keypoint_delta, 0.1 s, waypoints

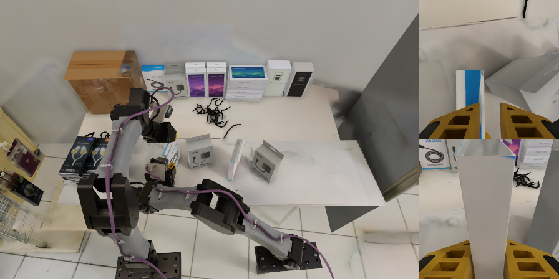R -161 803 407, 26 19 95, 97 -4 -25, 16. L -144 711 466, 42 86 29, 90 -37 -22, 12. Camera 895, -1 84 54, 100 1 0

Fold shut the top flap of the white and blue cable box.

R501500499502501500493501503 L501519498497501501505498499
